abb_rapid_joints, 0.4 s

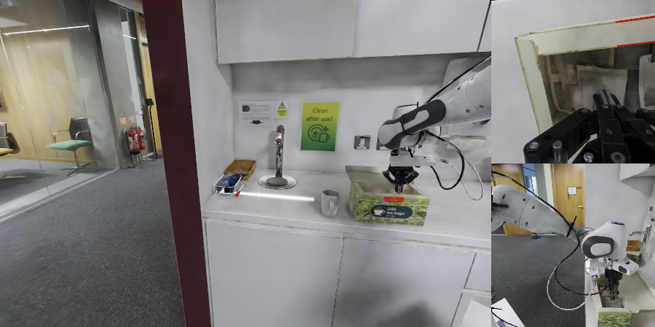R joints -14 11 -27 -110 -1 122 16, 455 -397 113, -5 -10 -99, 82 56 -10, 0. Camera 143 636 535, 75 -58 -31, -62 -78 -2
MoveAbsJ [-13.7,11.4,-26.8,-110.4,-1.0,122.1,15.8], vmax, fine, tool0;
g_MoveTo 0.0;

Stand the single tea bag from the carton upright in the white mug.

MoveAbsJ [-13.6,10.6,-26.6,-111.0,-0.5,122.1,15.8], vmax, fine, tool0;
